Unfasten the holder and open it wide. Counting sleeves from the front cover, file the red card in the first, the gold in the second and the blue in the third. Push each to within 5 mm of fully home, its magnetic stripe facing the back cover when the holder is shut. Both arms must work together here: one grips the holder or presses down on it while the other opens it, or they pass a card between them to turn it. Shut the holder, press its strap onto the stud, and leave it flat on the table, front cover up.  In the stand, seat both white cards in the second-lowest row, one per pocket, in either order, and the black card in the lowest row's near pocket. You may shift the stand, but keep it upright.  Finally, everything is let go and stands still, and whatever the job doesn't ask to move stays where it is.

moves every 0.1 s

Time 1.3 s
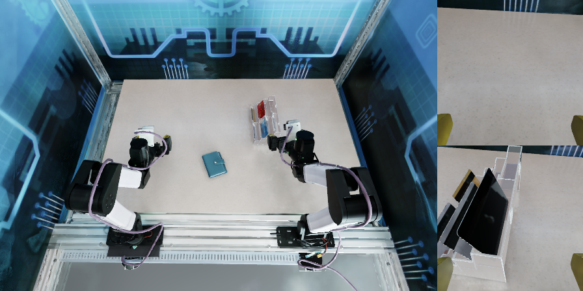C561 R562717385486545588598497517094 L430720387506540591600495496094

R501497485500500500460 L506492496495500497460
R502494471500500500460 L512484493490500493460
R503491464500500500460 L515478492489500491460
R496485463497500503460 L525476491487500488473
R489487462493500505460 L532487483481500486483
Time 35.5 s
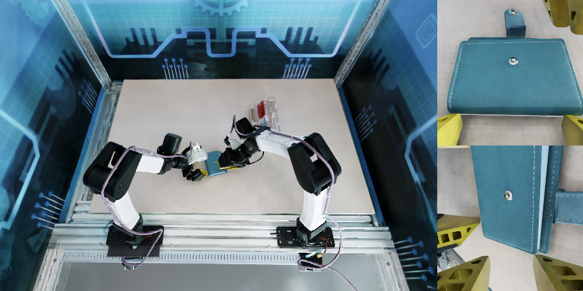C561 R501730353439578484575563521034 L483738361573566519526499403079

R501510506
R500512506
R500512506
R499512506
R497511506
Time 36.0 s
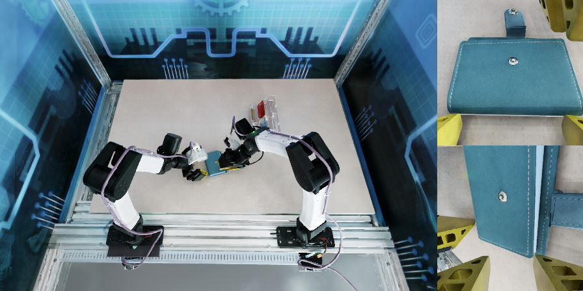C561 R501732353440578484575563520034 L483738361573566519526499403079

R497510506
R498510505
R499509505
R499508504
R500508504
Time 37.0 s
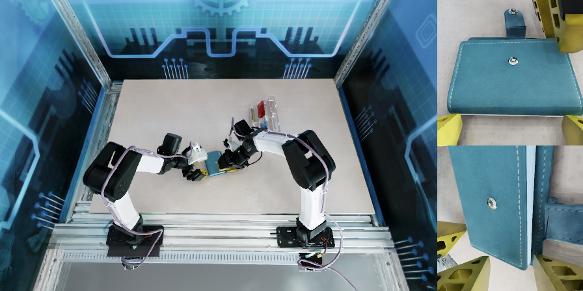C561 R500735353439578482575563519034 L483738361573566519526499403079

R499497504
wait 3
R499501499
R498501499
R496501498
R494501498
R493501498
R493501498
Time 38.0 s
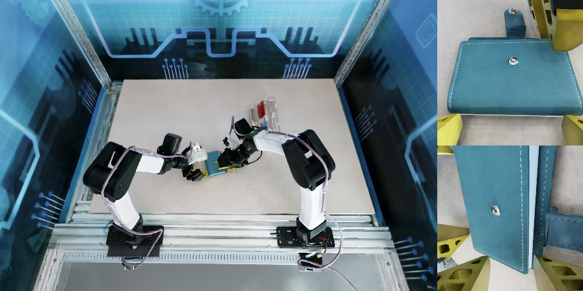C561 R500735355439577483575564520034 L483738361573566519526499403079

R493500498
R494500497
R495500497
R496500497
R496501497
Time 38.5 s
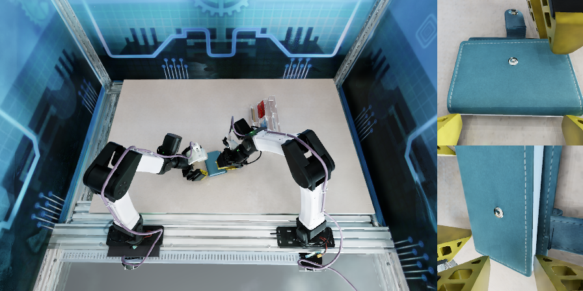C561 R499735355439577483575564519034 L483738361573566519526499403079

R496500498
R497500498
R497500498
R497500498
R497500498
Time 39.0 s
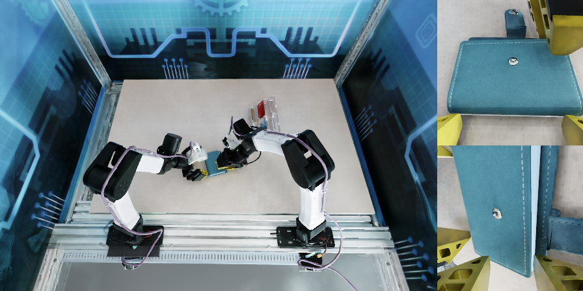C561 R499735355439578484576563518034 L483738361573566519526499403079

R497499498
R497499498
R498497498
R498494498
R498491498
R498489498
R498489498
R498489498
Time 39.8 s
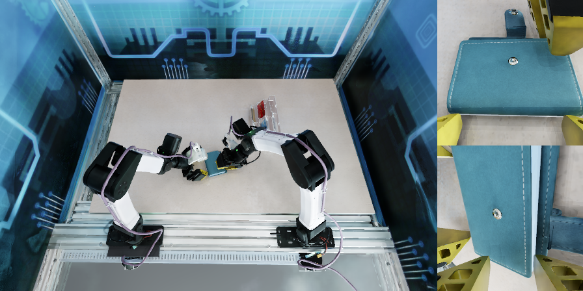C561 R499735355441579484576562519034 L483738361573566519526499403079

R499490498
R499490498
R498490498
R499491498
R499491498
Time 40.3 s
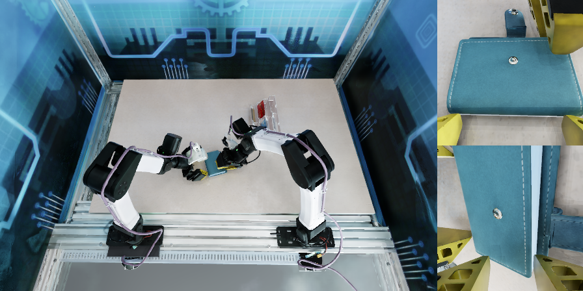C561 R499734355441579483577562518034 L483738361573566519526499403079

R499492498
R499493498
R499495499
R499498499
hold
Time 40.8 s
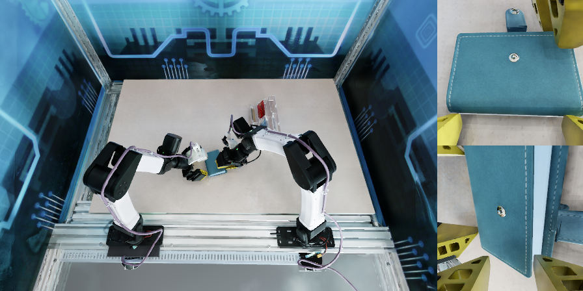C561 R499732354440578483576562519034 L483738361573566519526499403079

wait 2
R499497499
R498493499
R498490499
R497487499
R496487499
R495489499
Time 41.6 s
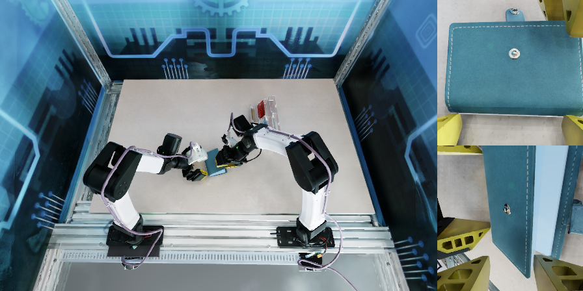C561 R498728354438576483574564519034 L483738361573566519526499403079

R496491499
R496493499
R500497500500502497500
R503501502500503496500
R505505502499503495500
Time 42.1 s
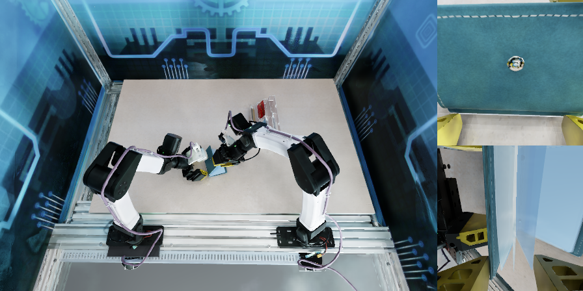C561 R495724353436574481571567522034 L483738361573566519526498403079

R506507503500504494500
R506508504500504494500
R507508504500504494500
R507508504500503494500
R506508504501503494500
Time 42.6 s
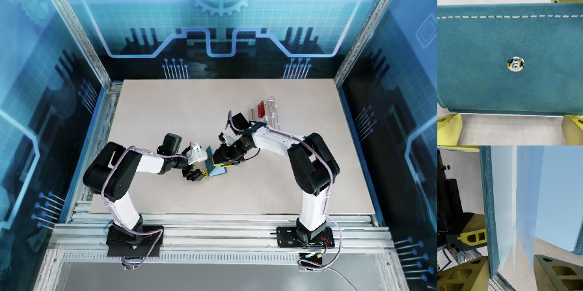C561 R495724353436575482572567520034 L483738361573566519526498403079

R505507504501502495500
R505506504501502496500
R504504503
R503503503
R502502502
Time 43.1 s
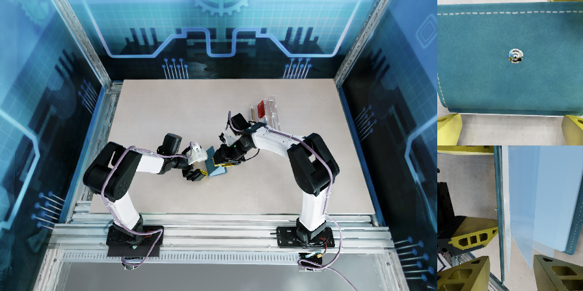C561 R496725353439577484575563520034 L483738361573566519526498403079

hold
hold
hold
hold
hold
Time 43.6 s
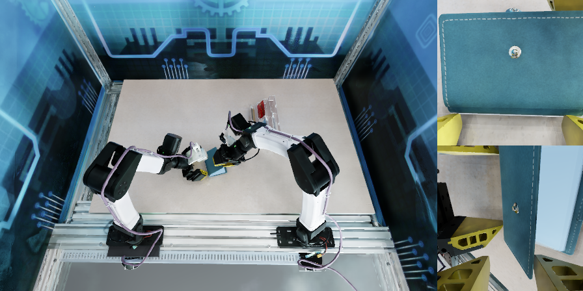C561 R496725353439577484575563520034 L483738361573566519526498403079

hold
hold
R498501499 L486496496501500498514
R497500499 L472492491501500496514
R496500499 L461488486501501495508
